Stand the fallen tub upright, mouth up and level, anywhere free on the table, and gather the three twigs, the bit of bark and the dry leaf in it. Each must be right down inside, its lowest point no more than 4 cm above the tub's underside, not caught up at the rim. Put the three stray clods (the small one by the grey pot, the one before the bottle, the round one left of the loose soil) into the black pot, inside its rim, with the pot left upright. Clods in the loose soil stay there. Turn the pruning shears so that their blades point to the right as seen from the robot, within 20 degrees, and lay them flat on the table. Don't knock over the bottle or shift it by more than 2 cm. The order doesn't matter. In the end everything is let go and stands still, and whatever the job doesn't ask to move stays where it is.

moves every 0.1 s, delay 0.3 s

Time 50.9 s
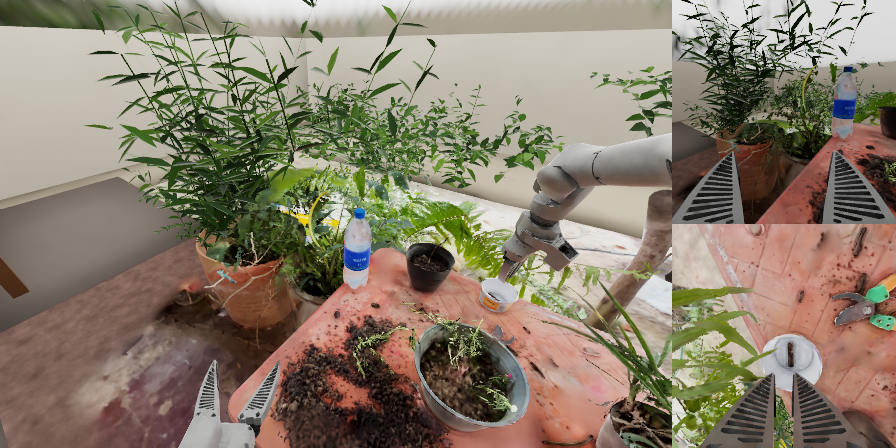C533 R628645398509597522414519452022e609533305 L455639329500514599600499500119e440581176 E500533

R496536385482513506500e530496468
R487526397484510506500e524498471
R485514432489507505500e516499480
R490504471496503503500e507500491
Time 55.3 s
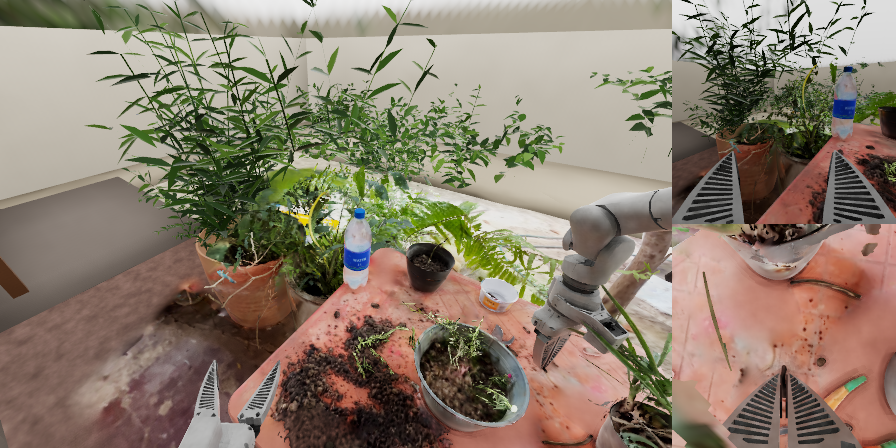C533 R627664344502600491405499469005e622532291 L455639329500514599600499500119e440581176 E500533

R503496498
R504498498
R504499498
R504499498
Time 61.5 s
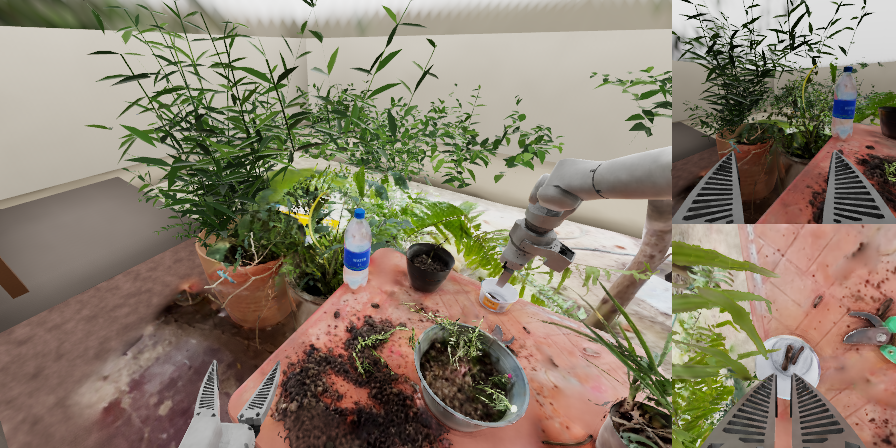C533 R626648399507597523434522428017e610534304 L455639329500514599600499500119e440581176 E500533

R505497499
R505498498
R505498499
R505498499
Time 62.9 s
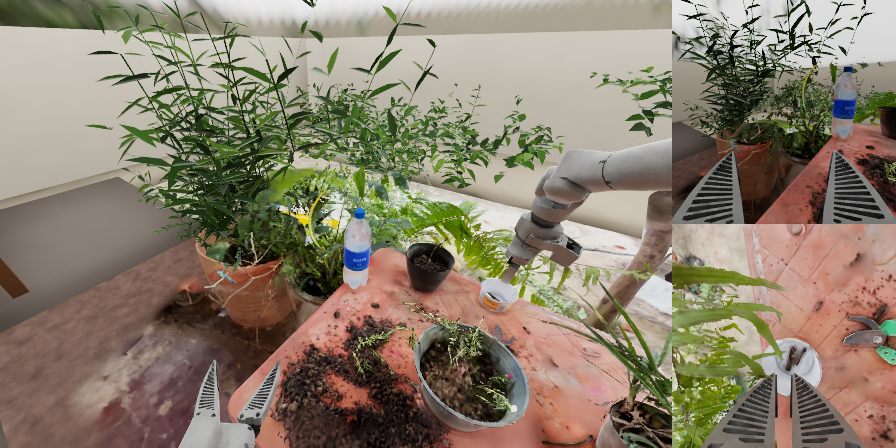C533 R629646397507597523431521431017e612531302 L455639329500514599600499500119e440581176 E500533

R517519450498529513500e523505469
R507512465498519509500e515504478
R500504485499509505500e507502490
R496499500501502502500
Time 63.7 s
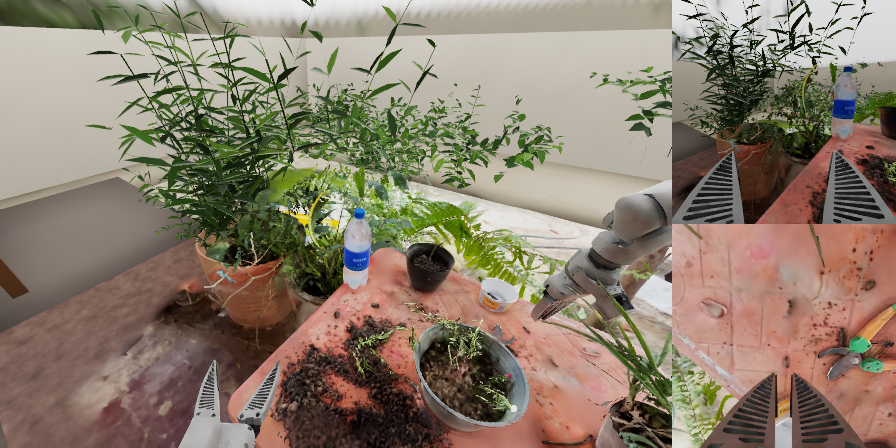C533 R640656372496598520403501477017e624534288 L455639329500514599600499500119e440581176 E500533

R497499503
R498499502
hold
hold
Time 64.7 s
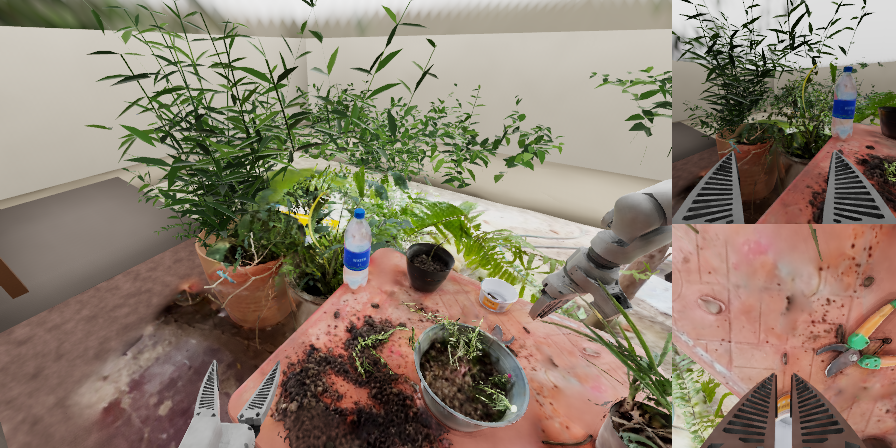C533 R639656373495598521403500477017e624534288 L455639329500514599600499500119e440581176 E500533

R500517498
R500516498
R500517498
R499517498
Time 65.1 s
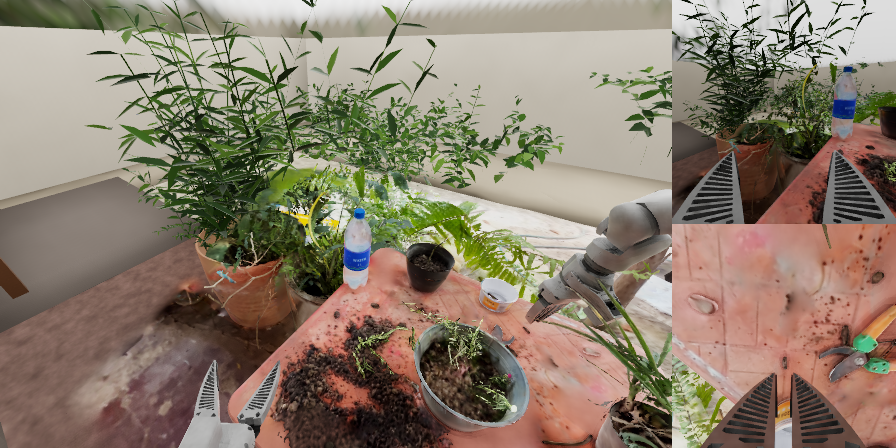C533 R638661374495598521403500477017e623537289 L455639329500514599600499500119e440581176 E500533

R499517498
R500516498
R500512498
R499507497
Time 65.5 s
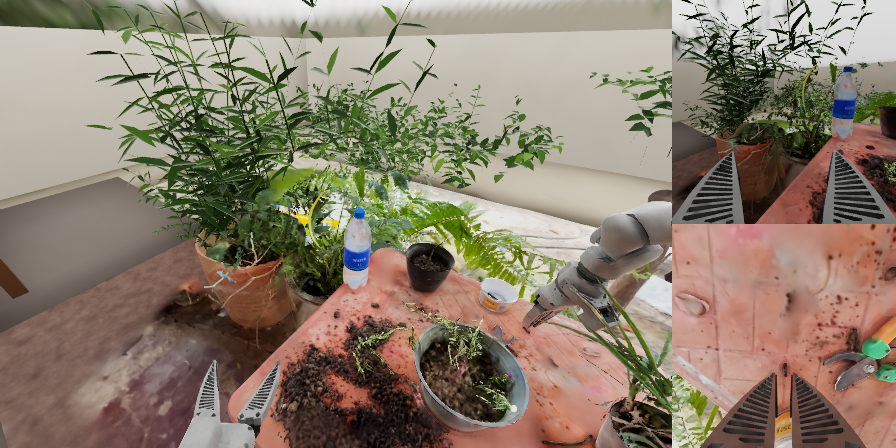C533 R638667374495598521403500477017e622540290 L455639329500514599600499500119e440581176 E500533

R499504498
R499504499
R500503499500500500495
R500502499500500500495
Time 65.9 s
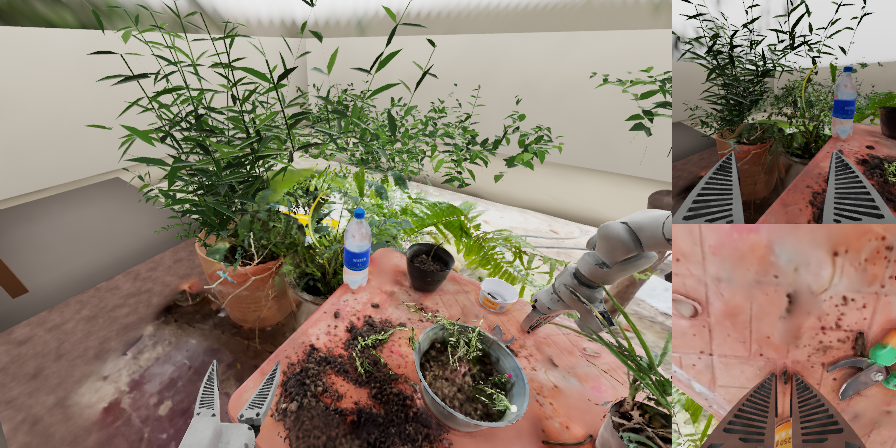C533 R638670374495598521403500477017e621543291 L455639329500514599600499500119e440581176 E500533

R500501499499500500495
R500501498499500500495
R500502498499500500495
R500502497499500500495
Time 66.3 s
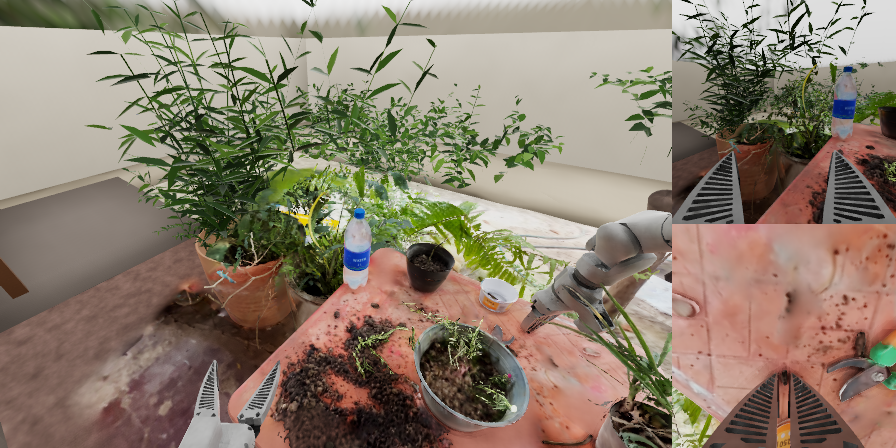C533 R638671374495598521403500477012e621543291 L455639329500514599600499500119e440581176 E500533

R500501497
R500501498
R500501498
R500501498
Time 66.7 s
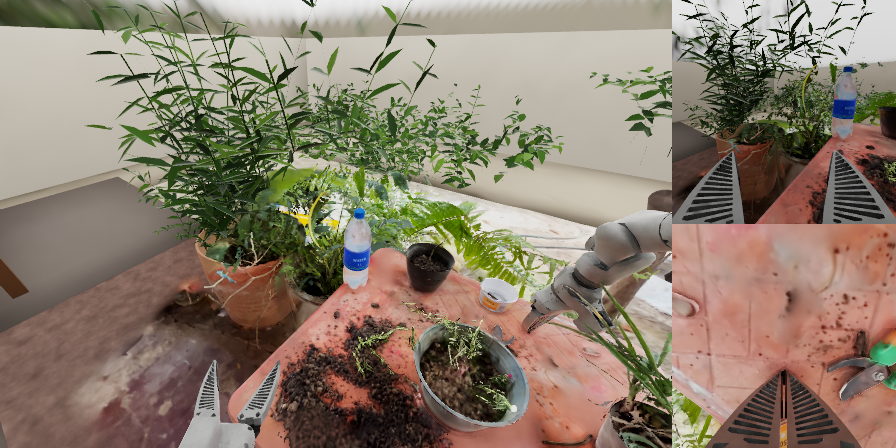C533 R638671374495598521403500477003e621543291 L455639329500514599600499500119e440581176 E500533

R500495498500500500509
R500488498
R502483499
R506482501
R506482501
R505482501
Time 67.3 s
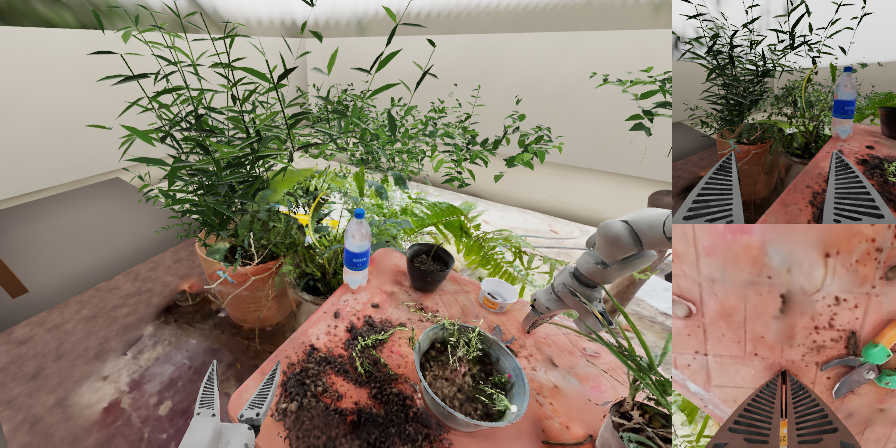C533 R637668373494598521403499477004e622541290 L455639329500514599600499500119e440581176 E500533

R505487501
R505487501
R505485499
R505483500
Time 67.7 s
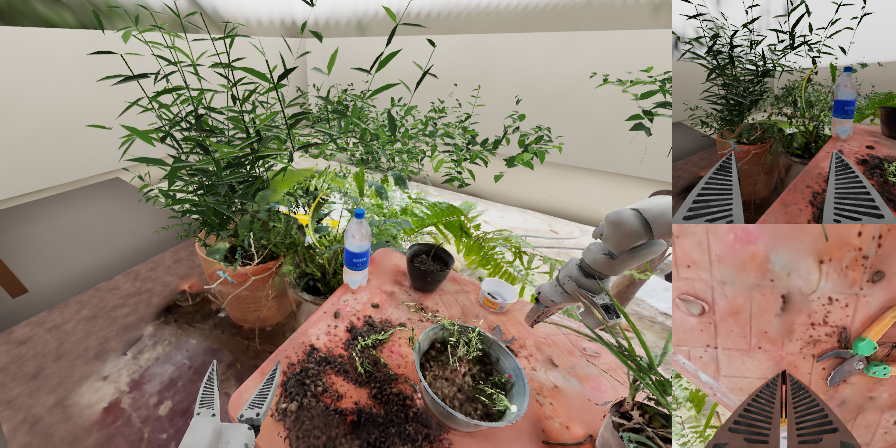C533 R637663373494598521403499477004e623538289 L455639329500514599600499500119e440581176 E500533

R505483501
R505483501
R505482500
R505487500
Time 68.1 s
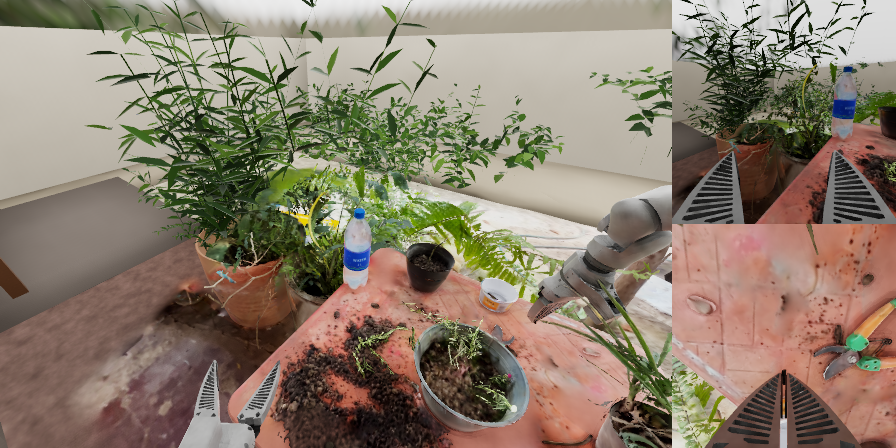C533 R637658373494598521403499477004e624535288 L455639329500514599600499500119e440581176 E500533

R505493501
R505497500
R505498499
R505498500
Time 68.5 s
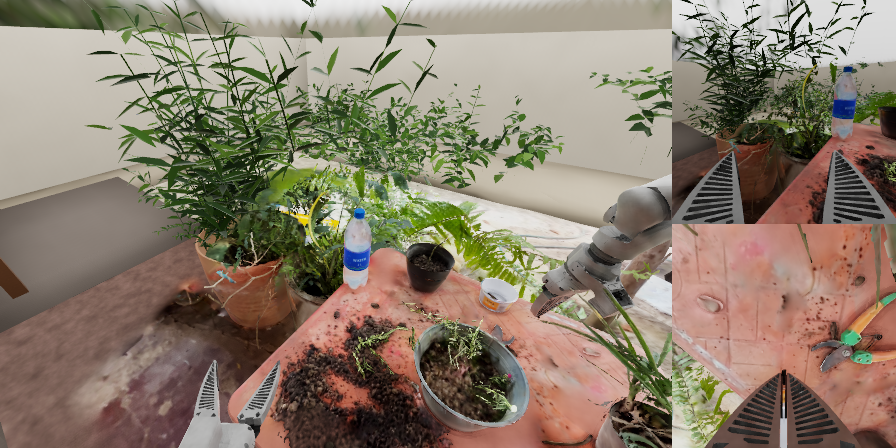C533 R637653373494598521403499477004e625532287 L455639329500514599600499500119e440581176 E500533

R504499499
R505499499
R503499500
R502499500
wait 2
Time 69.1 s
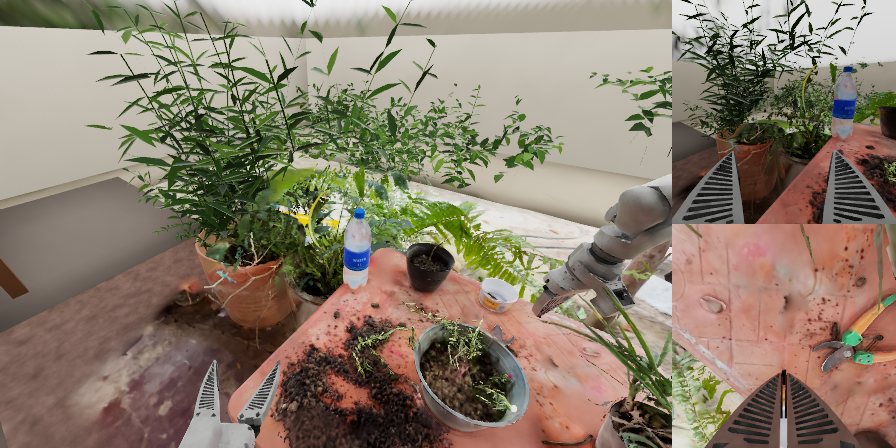C533 R638652373495598521403499477004e625532287 L455639329500514599600499500119e440581176 E500533

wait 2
R499499504501501499500e499500502
R497498515502503498500e496500507
R489497528504506498500e491500513
R485496539506508497500e488500518
R481496541506509497500e485500520
R479496541506510497500e484501521
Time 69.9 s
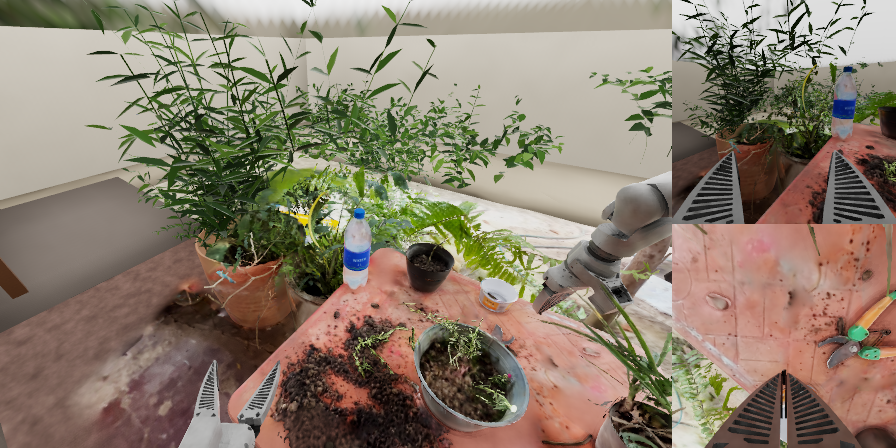C533 R639651377498597523402503480004e624532289 L455639329500514599600499500119e440581176 E500533

R477497537505510497500e483502520
R478498529504509497500e484502517
R480499520503507498500e487502513
R485500512501505500500e491502508
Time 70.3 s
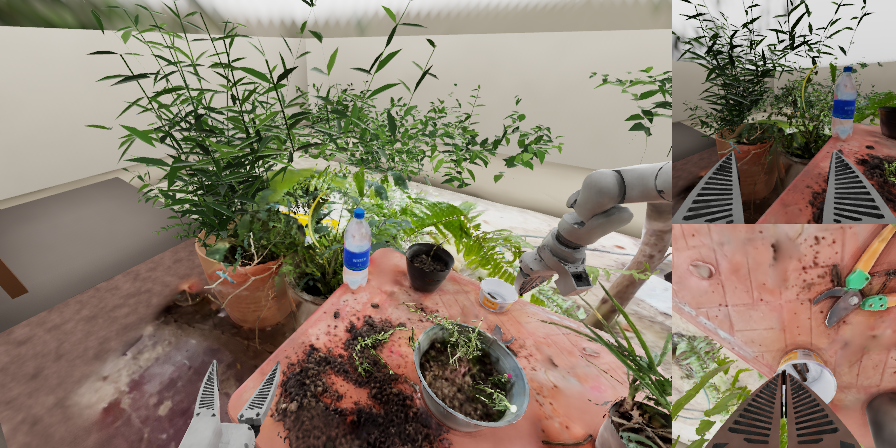C533 R634649392507595530400509496003e618531296 L455639329500514599600499500119e440581176 E500533

R489501506e495502505
R493502502
R494503500
R494502500
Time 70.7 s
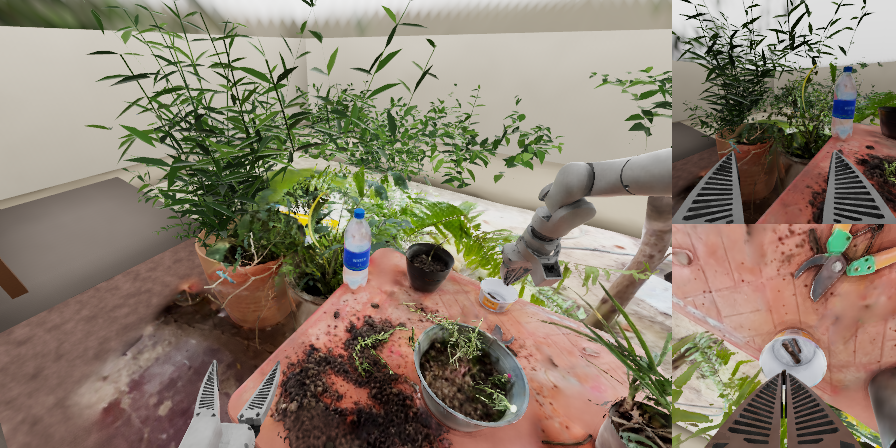C533 R629648399513594532401512505003e614532300 L455639329500514599600499500119e440581176 E500533

R494502500
R494502500
R496502499
R498501500
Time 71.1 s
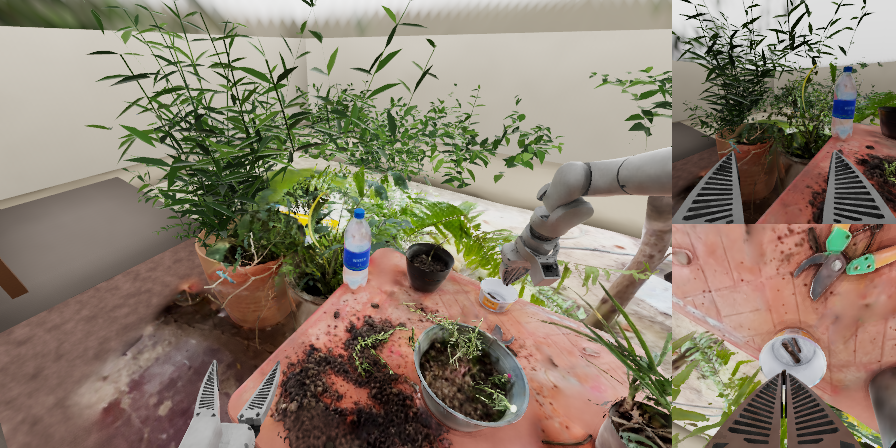C533 R629649399513594532401512505003e613532301 L455639329500514599600499500119e440581176 E500533

hold
hold
hold
hold
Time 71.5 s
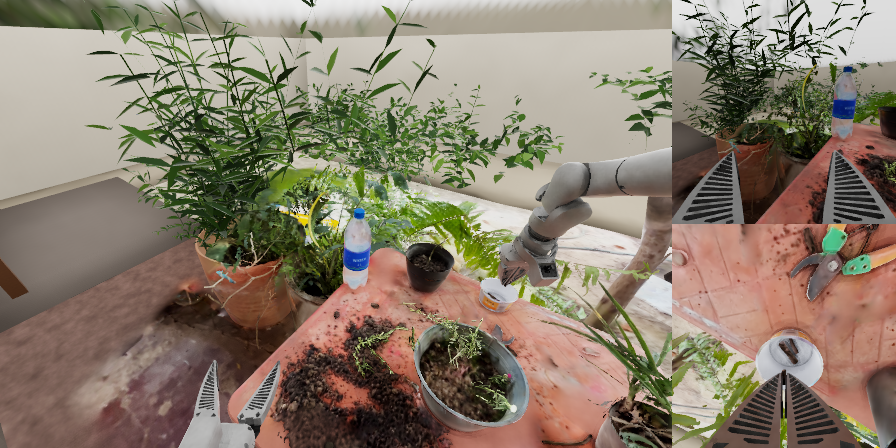C533 R628649399512594532401511505003e613533301 L455639329500514599600499500119e440581176 E500533

R500505500
R500511501
R500515502
R500516502
R500513501
R500513501
R500514502
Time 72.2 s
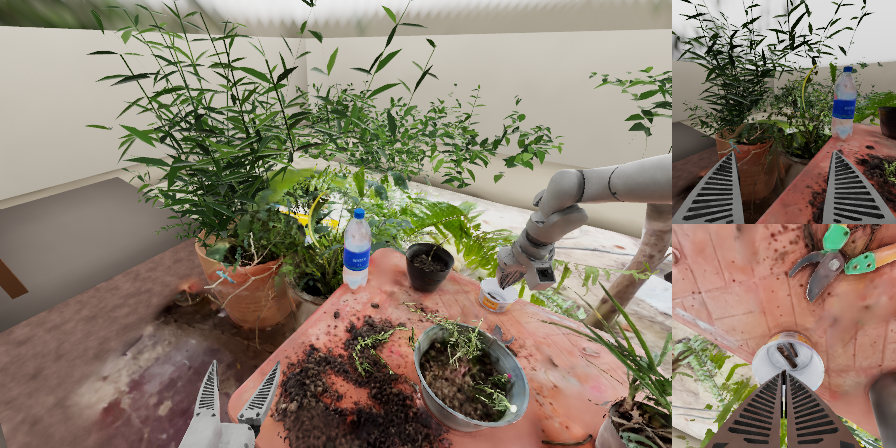C533 R628653399512594532401511505003e612535302 L455639329500514599600499500119e440581176 E500533

R501515502
R500514502
R500513502
R500508501
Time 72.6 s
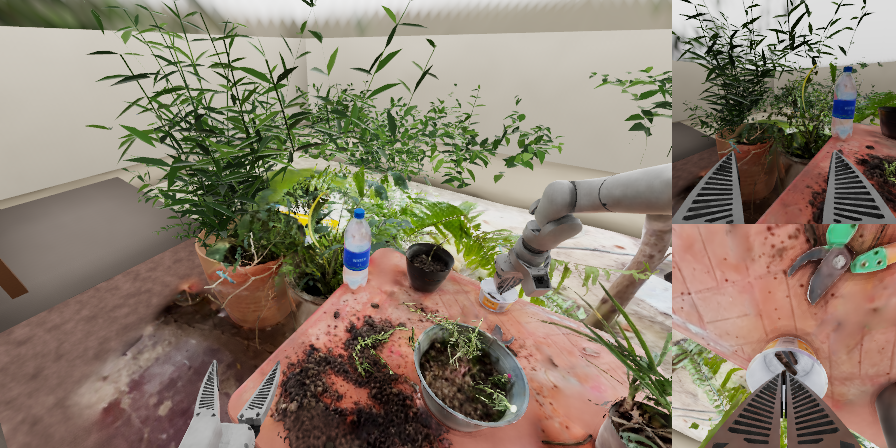C533 R628659399512594532401511505003e611539303 L455639329500514599600499500119e440581176 E500533

R500503501501499499515
R500500502501499499515
R502498502501500500509
R504496503
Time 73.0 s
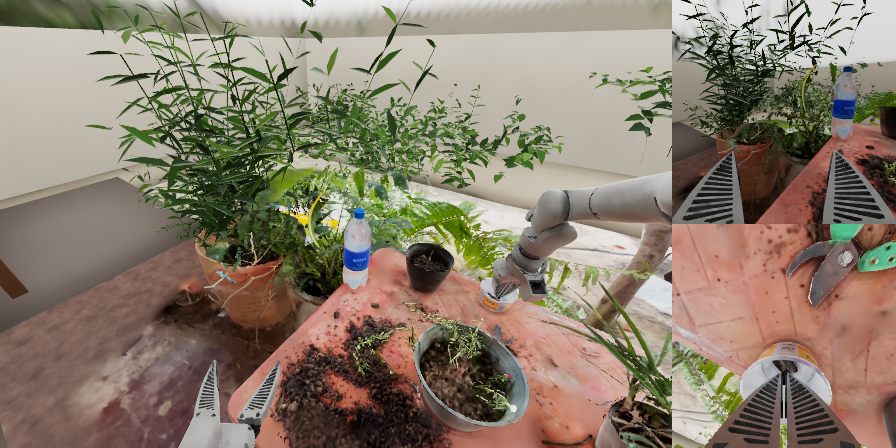C533 R627663399512594532401511505006e609542303 L455639329500514599600499500119e440581176 E500533

R504496503
R502497502
R502493501500500499516
R502488500500500499516
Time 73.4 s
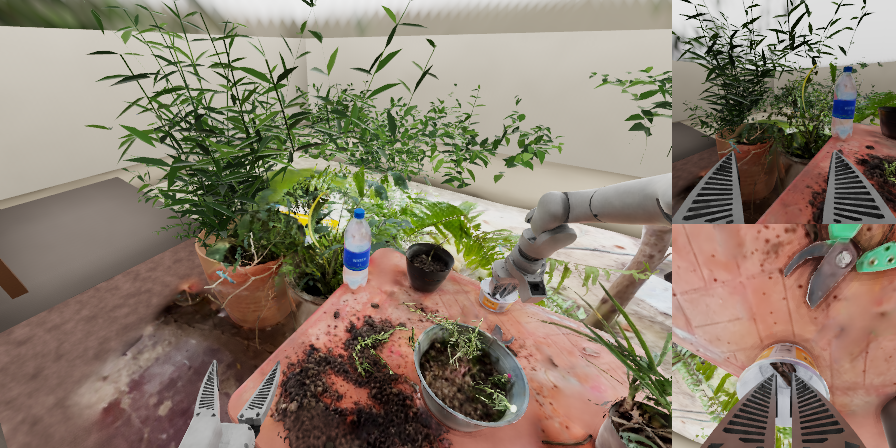C533 R627664399512594532401511505017e610542303 L455639329500514599600499500119e440581176 E500533

R501485499500500500509
R502484497
R503485497
R503485497
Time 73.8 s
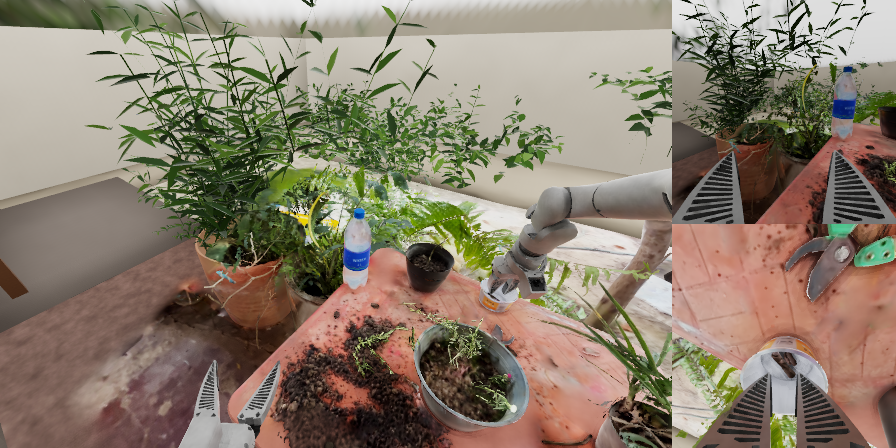C533 R627660401512594533401511505032e610540303 L455639329500514599600499500119e440581176 E500533

R503487497
R503493497
R503498497
R503501496
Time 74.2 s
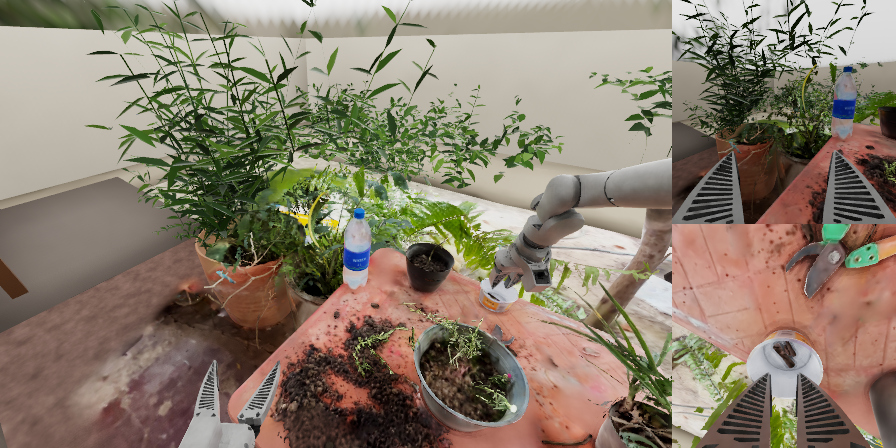C533 R627654401512594533401510505032e612536302 L455639329500514599600499500119e440581176 E500533

R503502496
R501501497
R501501498
hold
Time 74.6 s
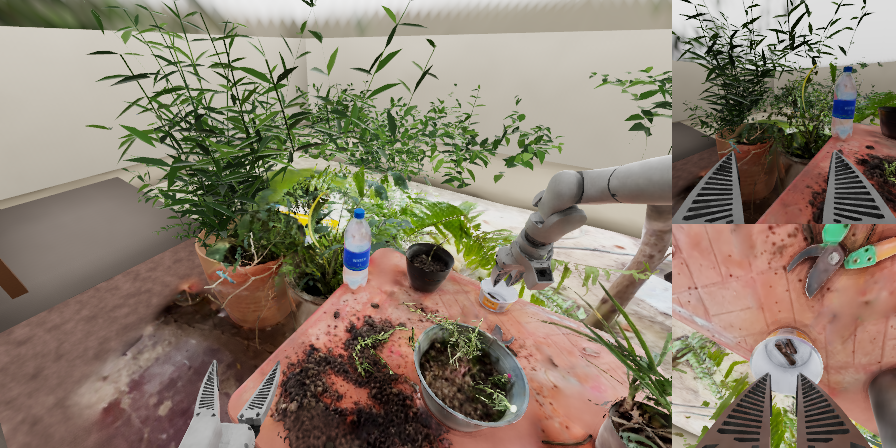C533 R627653401512594533401511505032e612535302 L455639329500514599600499500119e440581176 E500533

hold
hold
hold
R500500501e499500501
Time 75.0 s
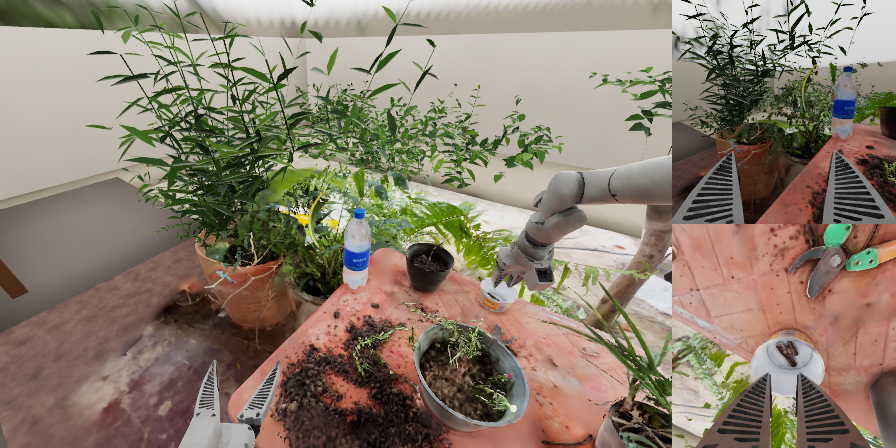C533 R627653400512594533401511505032e613535302 L455639329500514599600499500119e440581176 E500533

R502499505502504501500e500501500
R505497511505509502500e502502498
R511496517508513503500e505502495
R518495519510518504500e506503493
R528494516511523504500e508503492
R538494509511527503500e509503490
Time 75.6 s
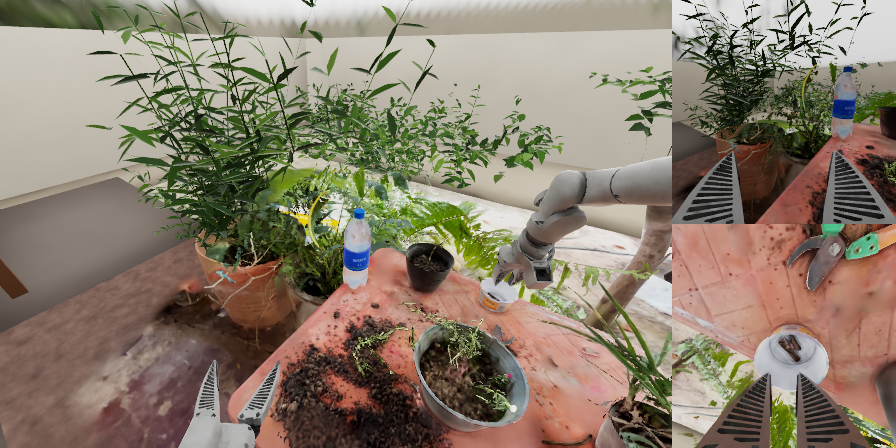C533 R629652403514592536401509513032e613535301 L455639329500514599600499500119e440581176 E500533

R546495500510531503500e509503489
R553497489508534504500e509504490
R557501475505537504500e508505490
R557506460503539504500e508505489
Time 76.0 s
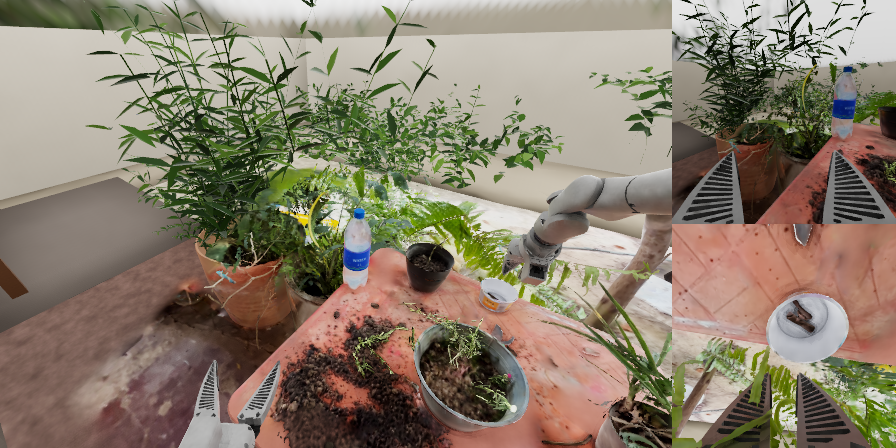C533 R641649408523587543411500546032e616536298 L455639329500514599600499500119e440581176 E500533

R553510447500540505500e509504489
R543514437498538506500e508504489
R533516432496537506500e508503489
R521517431495534506500e506503491
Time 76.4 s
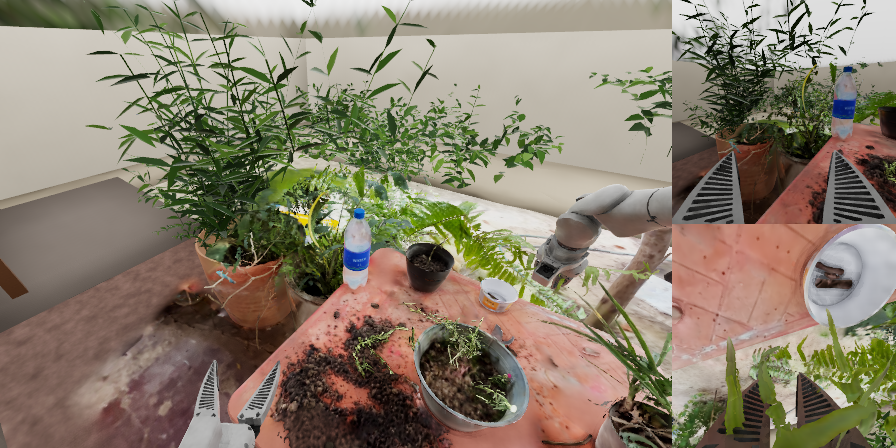C533 R663650397538587532447492585032e619538294 L455639329500514599600499500119e440581176 E500533

R511515437495529506500e505503492
R503513446495524506500e505503493
R499509459496518505500e503502495
R498506474497512503500e501502497
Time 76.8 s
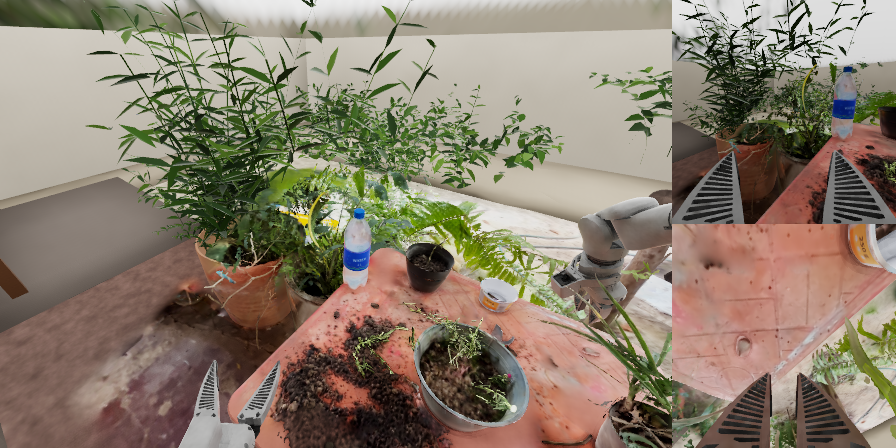C533 R674656371540592507495494600032e622539291 L455639329500514599600499500119e440581176 E500533

R499503488499505501500e500501499
R499502497
hold
hold
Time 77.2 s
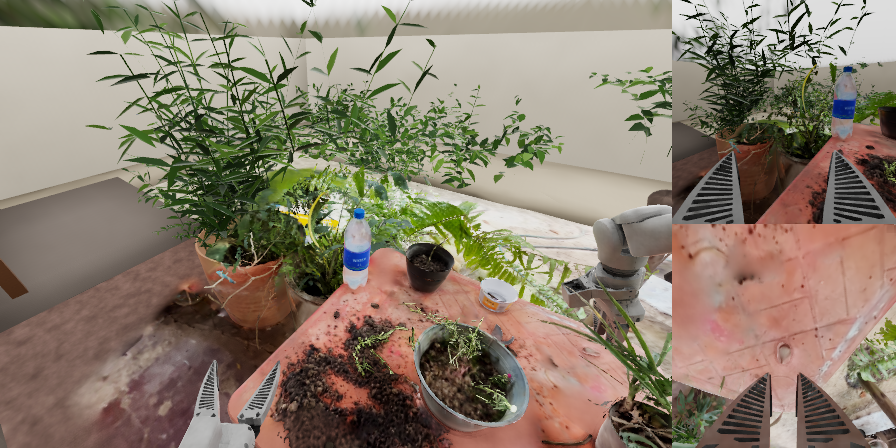C533 R674659356535594494516500599032e623539289 L455639329500514599600499500119e440581176 E500533

hold
R500503501
R499507501
R499510500
R496510501
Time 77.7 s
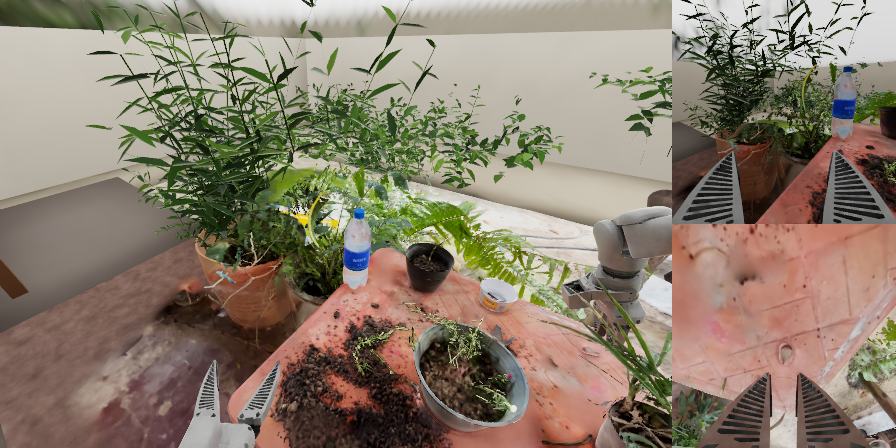C533 R674659356535594495516500599032e623540288 L455639329500514599600499500119e440581176 E500533

R496509501
R496508501
R496508501
R496507502
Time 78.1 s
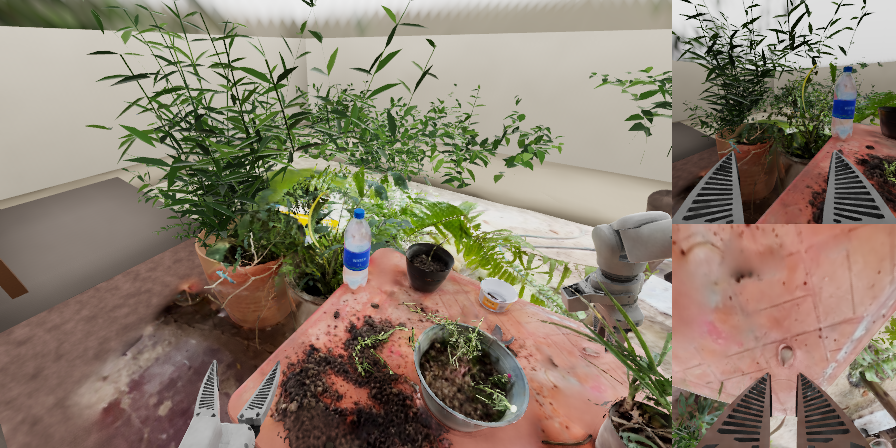C533 R675662356535593494517500599032e623541289 L455639329500514599600499500119e440581176 E500533

R496507502
R496506502
R496506501
R496505502
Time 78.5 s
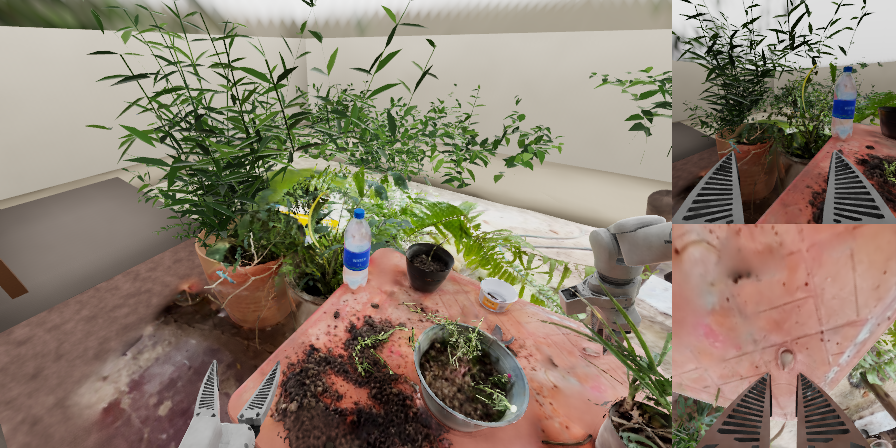C533 R675664356535593494517500599032e622543290 L455639329500514599600499500119e440581176 E500533

R496505502
R496505502
R496505501
R496505501
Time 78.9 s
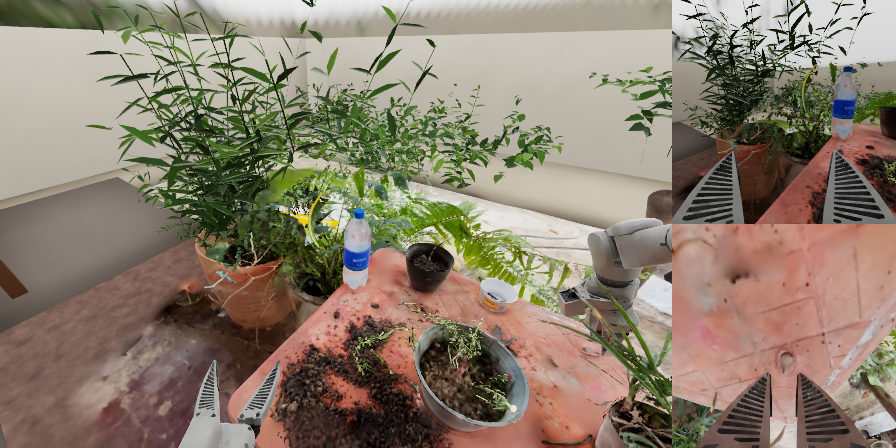C533 R675666356535593494517500599032e621544290 L455639329500514599600499500119e440581176 E500533

R496505502
R496505502
R496505502
R496505501
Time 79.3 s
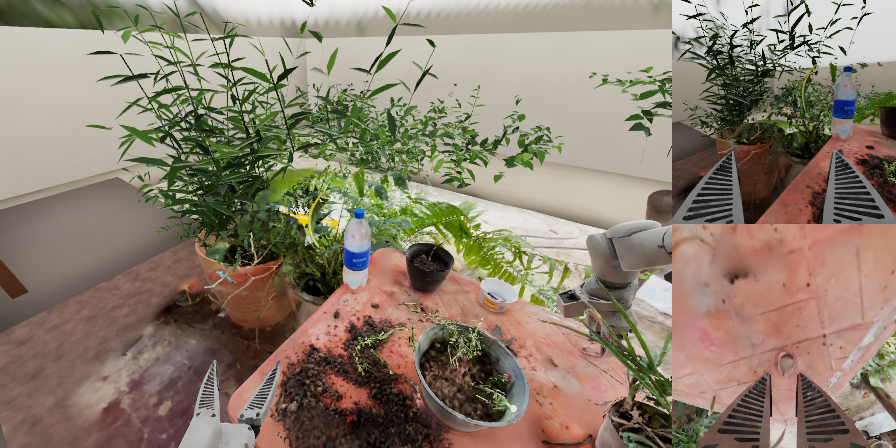C533 R675667356535593494517500599032e621545290 L455639329500514599600499500119e440581176 E500533

R496505501
R496504502
R496503502
R496502501
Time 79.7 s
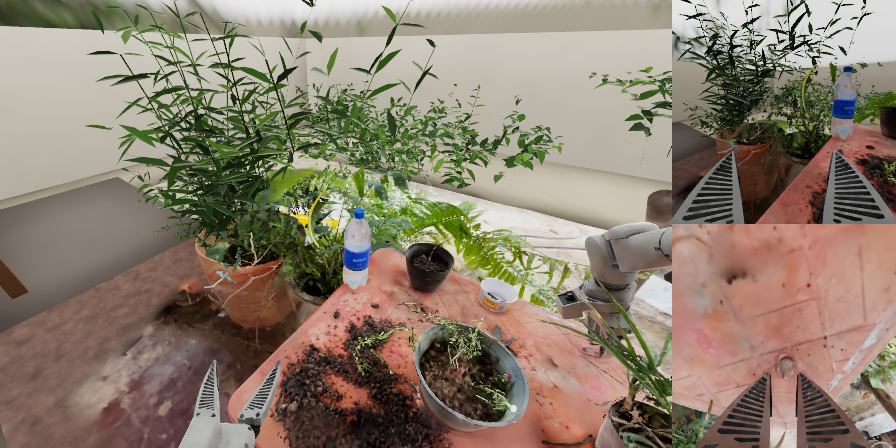C533 R675668356535593494517500599032e620546291 L455639329500514599600499500119e440581176 E500533

R496502501
R496502502
R497501502
R498501501
hold
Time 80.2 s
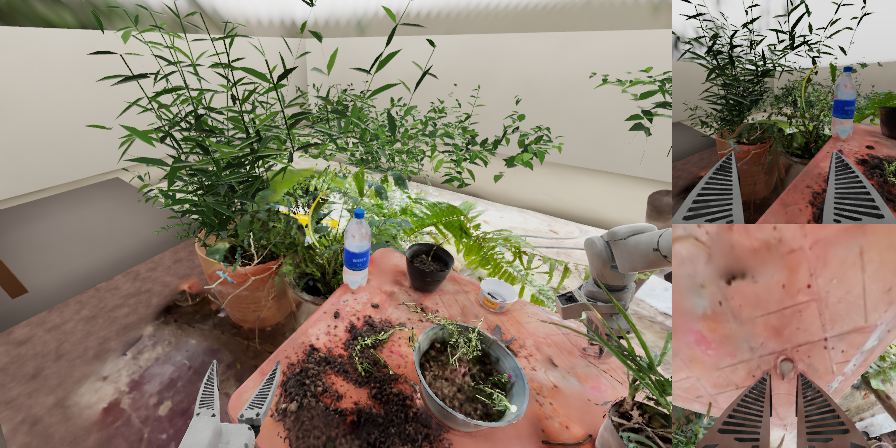C533 R675669356535593494517500599032e620547291 L455639329500514599600499500119e440581176 E500533

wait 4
R499501499
R499502500
R499503500
R499502500
R500502500
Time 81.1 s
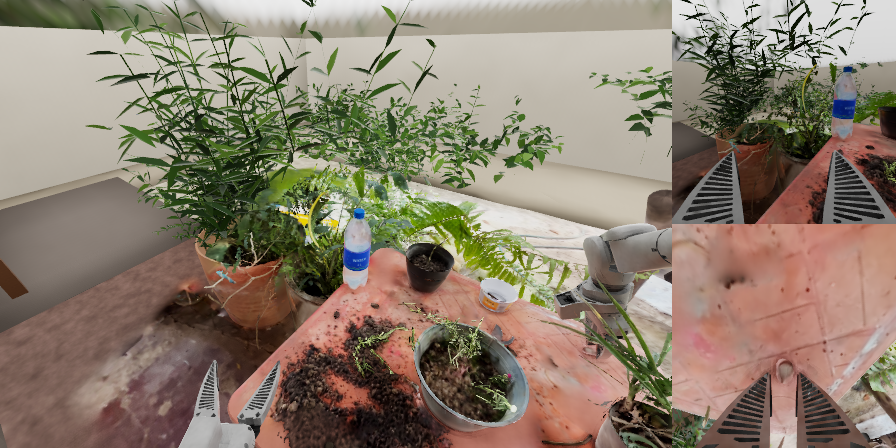C533 R674669357534594495517500599032e620547291 L455639329500514599600499500119e440581176 E500533

hold
R500502500
R500502500
R500502500
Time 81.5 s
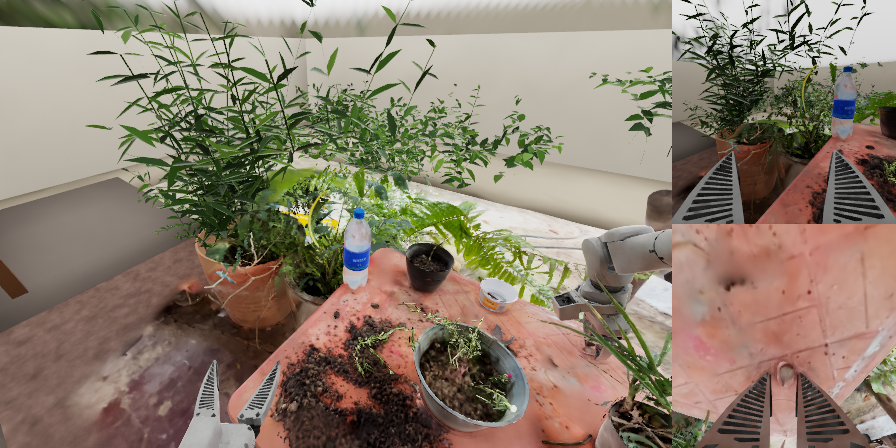C533 R674670357534594494517500599033e620548291 L455639329500514599600499500119e440581176 E500533

R500503500
R500503500
R500502500
R500502500
R500502500
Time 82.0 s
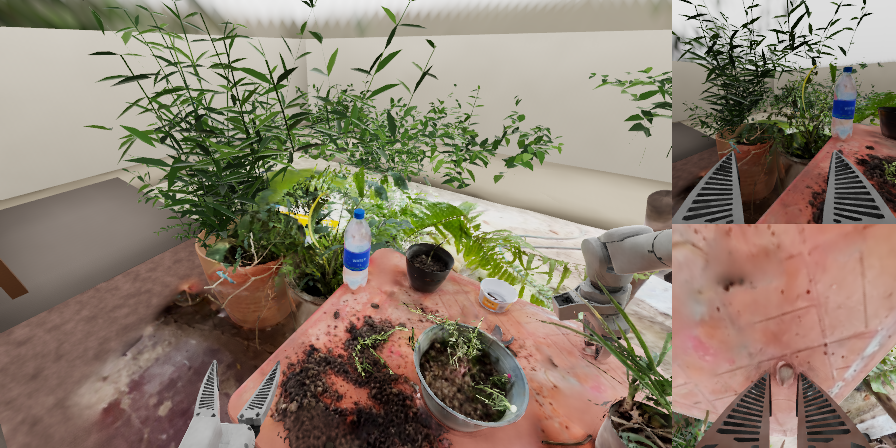C533 R670667358535594494518500598034e615545292 L452635332500514599600499500119e435577178 E500533

R500502500
R500502500
R500502500
R500502500
R500502500
R500502500
R500502500
R500502500
R500502500
hold
R500501500
R500501500500500500495
R500501500500500500495
R500501500500500500495
R500501500500500500495
R500501500500500500495
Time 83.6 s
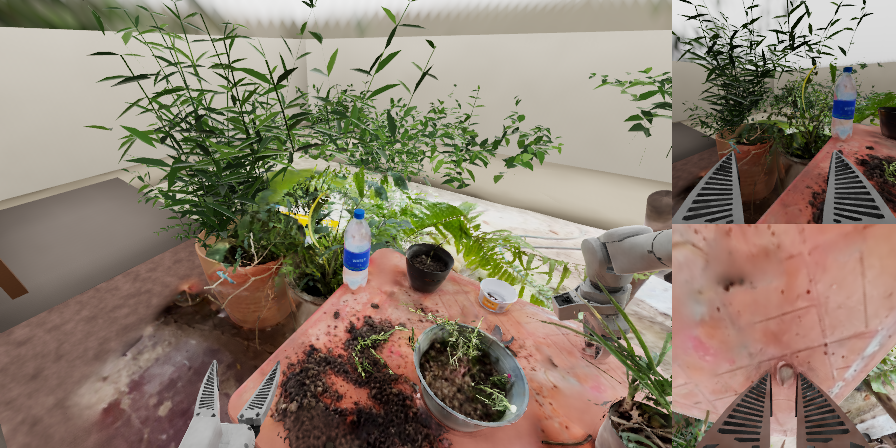C533 R670667358534594494518500598030e615545292 L452635332500514599600499500119e435577178 E500533

R501501500500500500495
R501501500500500500495
R500501501500500500495
R500501501500500500495
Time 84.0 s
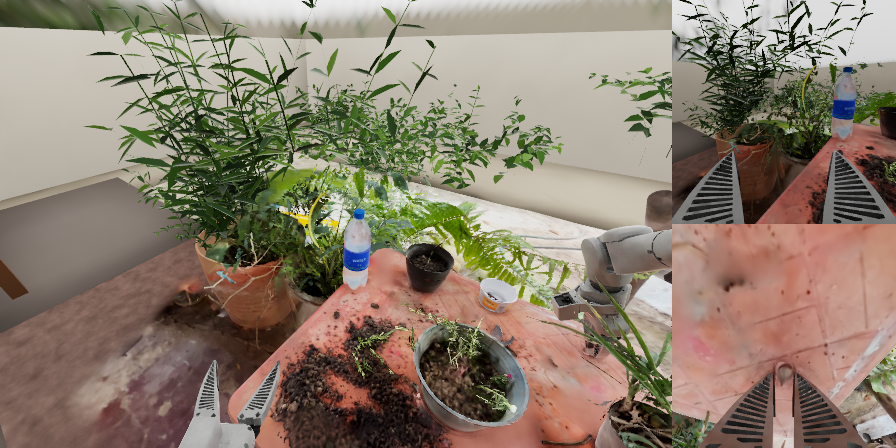C533 R670667358534594494518500598023e615545292 L452635332500514599600499500119e435577178 E500533

R500501501500500500495
R500501501500500500495
R501495500500500500509
R501489500
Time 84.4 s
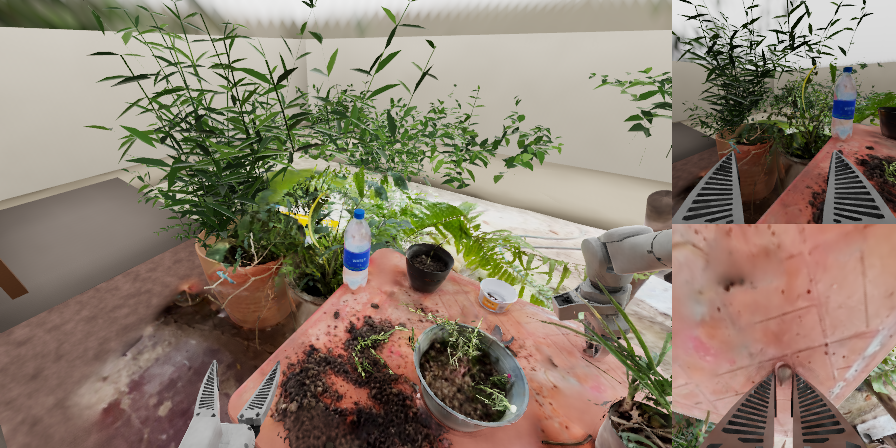C533 R670667358534594494518500598020e615545293 L452635332500514599600499500119e435577178 E500533

R503483500
R506481500
R506481500
R506482499
